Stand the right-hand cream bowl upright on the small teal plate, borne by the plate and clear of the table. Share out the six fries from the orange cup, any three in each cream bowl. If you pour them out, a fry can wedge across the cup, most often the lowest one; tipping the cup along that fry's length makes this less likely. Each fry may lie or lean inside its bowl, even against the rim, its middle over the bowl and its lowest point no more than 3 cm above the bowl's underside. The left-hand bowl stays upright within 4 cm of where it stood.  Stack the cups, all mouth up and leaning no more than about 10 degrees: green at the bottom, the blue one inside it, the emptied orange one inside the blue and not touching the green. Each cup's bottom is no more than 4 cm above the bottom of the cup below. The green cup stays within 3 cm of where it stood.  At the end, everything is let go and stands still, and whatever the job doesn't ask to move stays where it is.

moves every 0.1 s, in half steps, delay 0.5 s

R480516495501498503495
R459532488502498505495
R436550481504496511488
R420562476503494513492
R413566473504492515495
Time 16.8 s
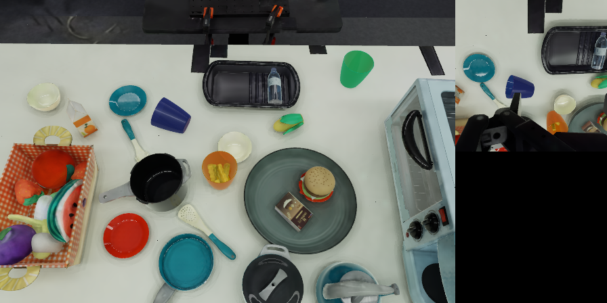C563 R476602410511598486599489498088e508512530

R409566473504492515493
R407564472504492515492
R405560471504492515494
R404560468505492516492
R402560467505492516492
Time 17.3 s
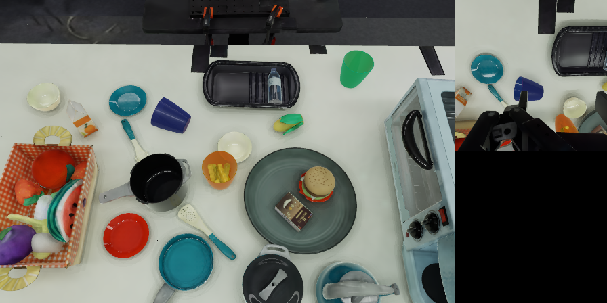C563 R470608408508599488600492498074e507510524

R404560468505492516494
R402560469505490516492
R402562469505490516492
R402560469505490518492
R402562469503490517493
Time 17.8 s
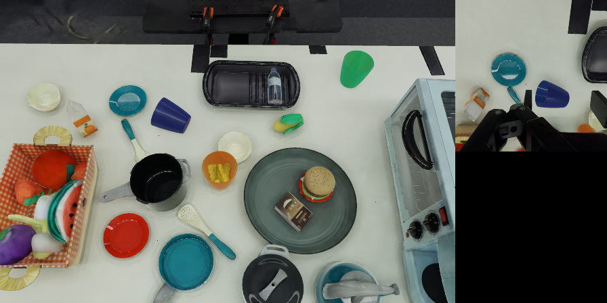C563 R456620405501599490600499500062e504507510

R402562467503490517493
R404562468504490515495
R404562468504492515500
R403562465504492515500
R403562465504492515500
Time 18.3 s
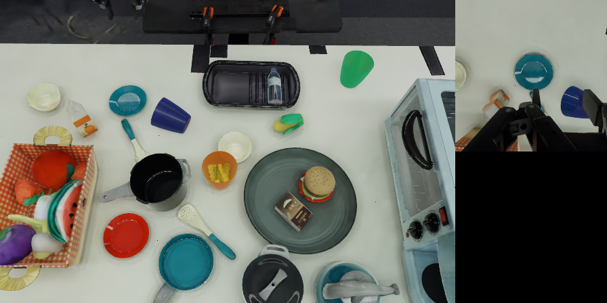C563 R442632401493599492600507504050e500506493

R403562465502492514494
R403564465502492514494
R403564465502490514500
R407564463502490514500
R408566461502490514500
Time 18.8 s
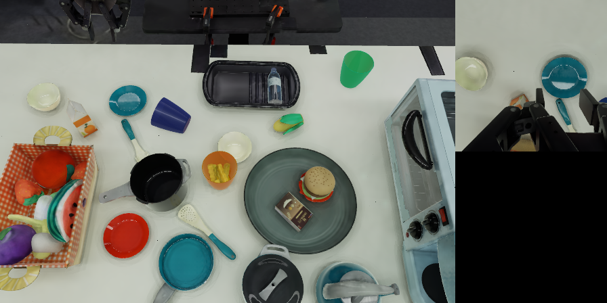C563 R428643397485599494598516508043e496510475

R414562462502492514500
R431548468501492512500
R441540471500492509500
R447532472498494508500
R451526473496494507500
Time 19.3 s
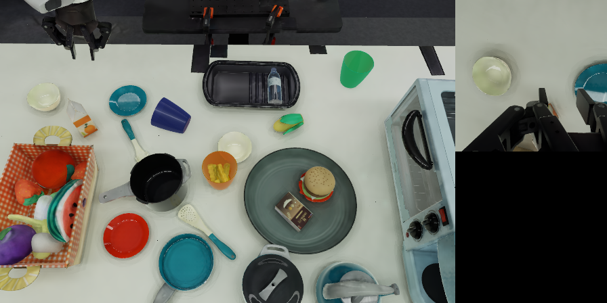C563 R413654394477597495597523511037e492517459

R456524476497494505500
R461522479497494505500
R468518480497494505500
R470514480497496505500
R474514480498496504500
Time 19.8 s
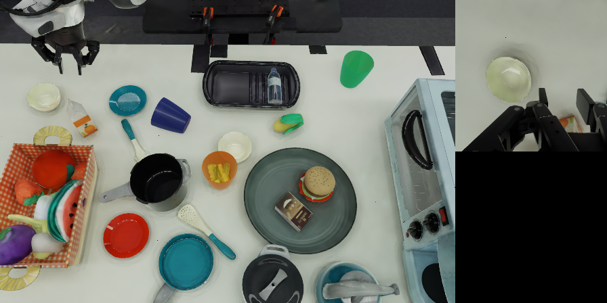C563 R403662390471596496595529514037e487525449

R473512482496496503500
R473512482496496503500
R478508485496496503500
R482504487
R487502487
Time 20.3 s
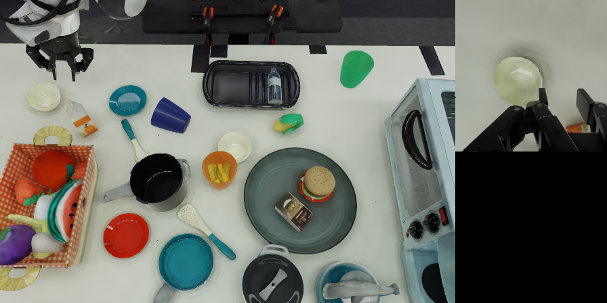C563 R399666389469595496594531516037e485529445

R488500488
R490500488
R490500488
R491500491
R494500495
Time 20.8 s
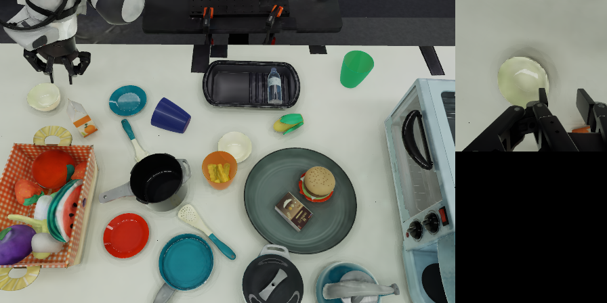C563 R396668388468595496593532516037e484531443

R497500496
hold
hold
hold
hold
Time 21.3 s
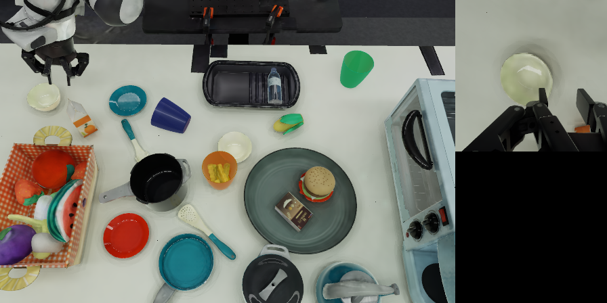C563 R395668387468594495593533517037e483532443

hold
R497508501
R494516499
R490530497
R484540496
R480548495
R479550494
R481538493
R483532494
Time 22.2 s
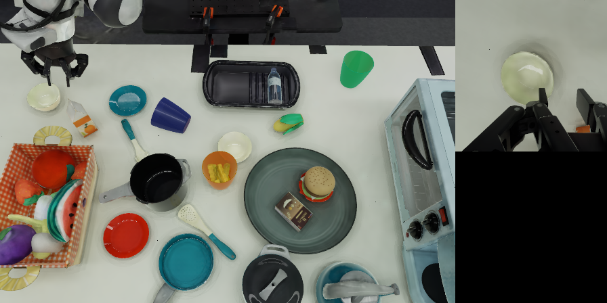C563 R395669386468594494593533517037e482533443

R486526493
R487524494
R489520495
R489520495
R491520496
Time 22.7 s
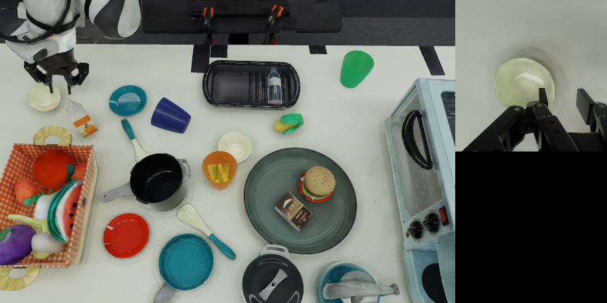C563 R392676386468594494593533517037e479538440

R491518496
R493516496
R493512496
R495508497
R496504496
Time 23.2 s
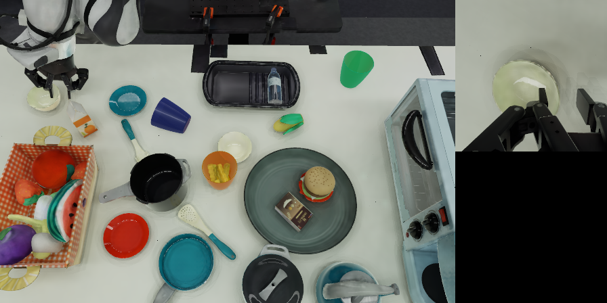C563 R391680386468594494593533517037e477541438

R497502496
hold
R498500499500498500462
R498500499500500500462
R498500499500500500466
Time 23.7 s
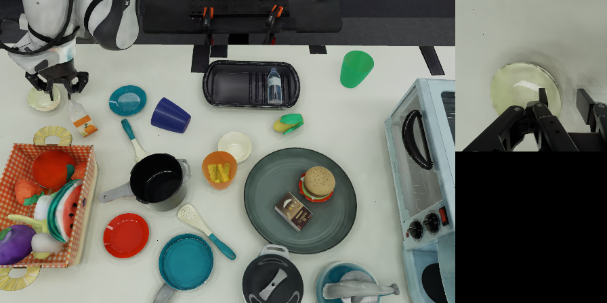C563 R390683386468594494593533517037e475543437

R500500500500500500476
R500500500500500500485
R500502500500500500495
hold
hold
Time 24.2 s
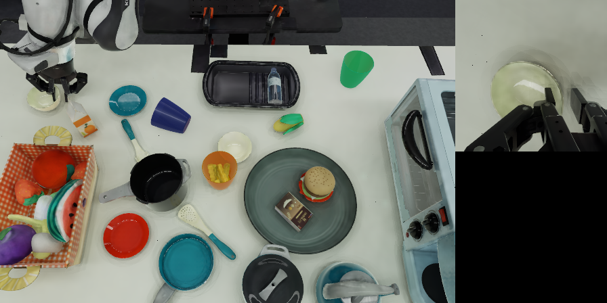C563 R390683385468594494593533517020e475543437

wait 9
R503482504
R503462504
R522438527
R543414548
R567412567
R590416576
R602430573
R614446559
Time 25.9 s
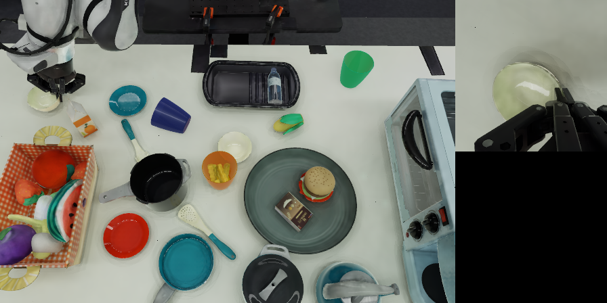C563 R389682385467594494593533517003e476543438

R618458545
R620464533
R617474511
R612480495
R601484485
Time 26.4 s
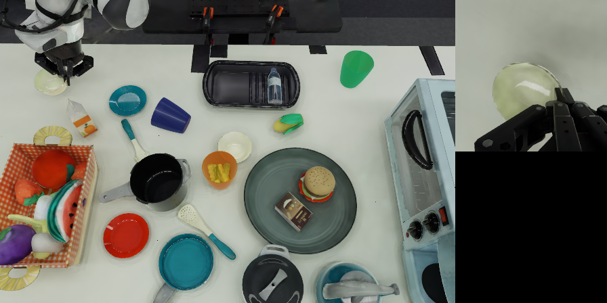C563 R398674393467594495593533518003e482533442

R575482488
R556484486496504500497
R543486486496506500497
R535488484496506500497
R532490485497506501497
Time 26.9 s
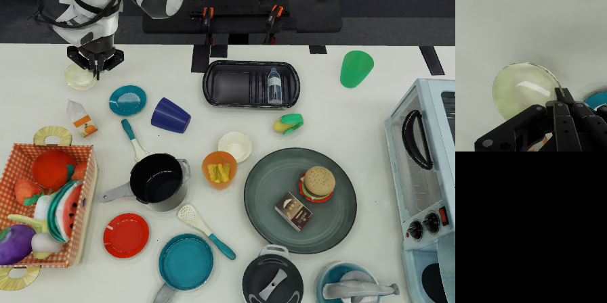C563 R417673395468595495592533520003e493527443

R529492487497506501497
R523492489497506501497
R520494492499506502497
R515492492499506502497
R516492490499506502497
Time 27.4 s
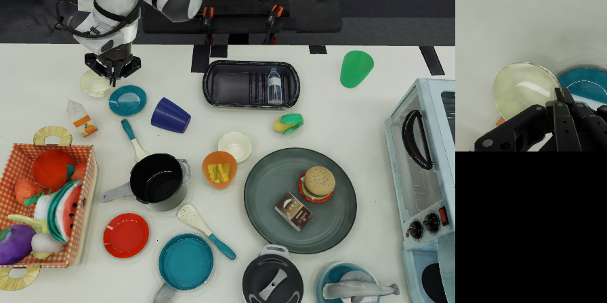C563 R426674390468595494592532520003e499527442

R514492489499506502497
R509490491499508502497
R503490495499508502497
R499488497499508502497
R498488499499506502497
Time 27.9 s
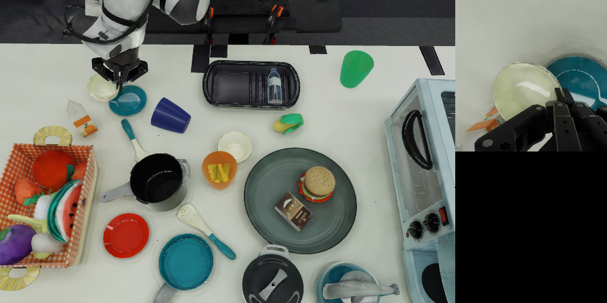C563 R430674388468595494592532520003e501528441

R498488499499506502497
R498486499499506502497
R500488500
R502492501
R504496502
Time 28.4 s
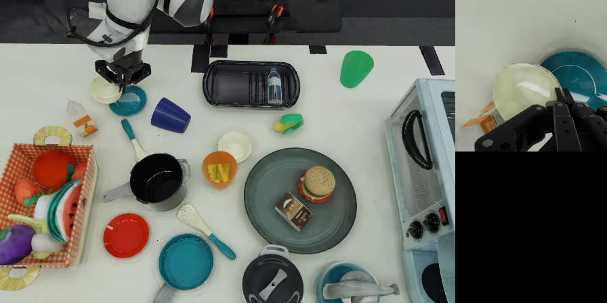C563 R432675387468595494592532520003e503528441

R503498504
R503498504
R501498503
hold
hold
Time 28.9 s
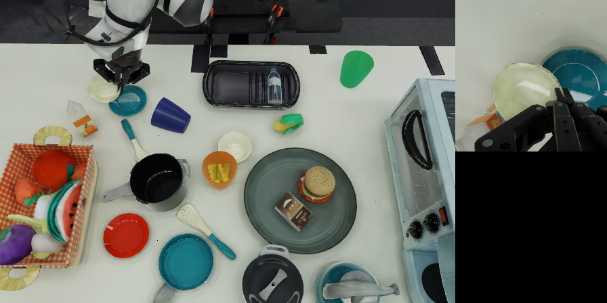C563 R431674386467594494592534517003e504528441

R502496501
R502496501
R502496501
hold
hold
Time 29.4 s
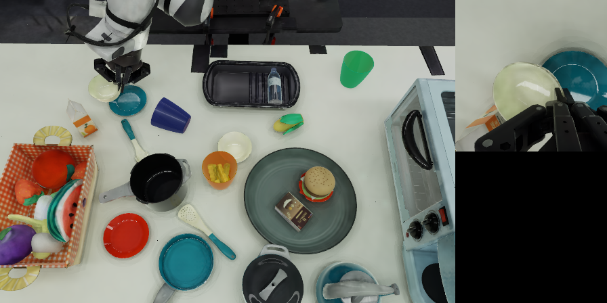C563 R432674386467594494593534517003e504528441

hold
hold
hold
hold
R512506504
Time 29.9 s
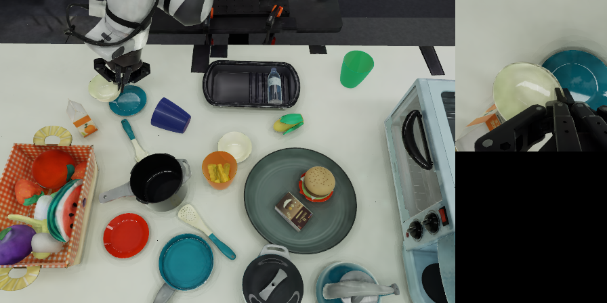C563 R432673386467594494593533518003e504528441

R521508504
R538514503
R551518501
R543514499
R537518498
R525520499
R519522498
R513524495
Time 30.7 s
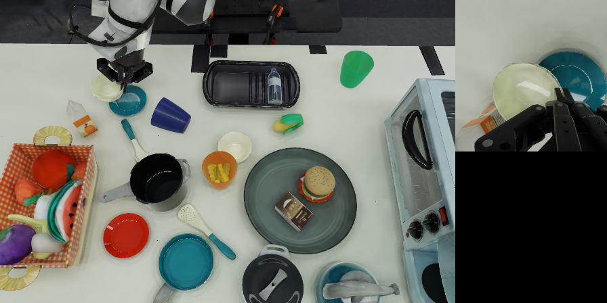C563 R434674387468595495593533518003e505527441

R508526493
R504530491496500504497
R502532492496500504497
R500530491
R498530490
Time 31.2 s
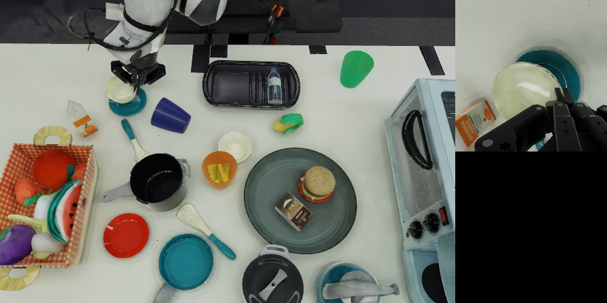C563 R441677388469595496593531518003e508528441

R496528489
R495524488
R492520489
R490518488
R491516487495500502497
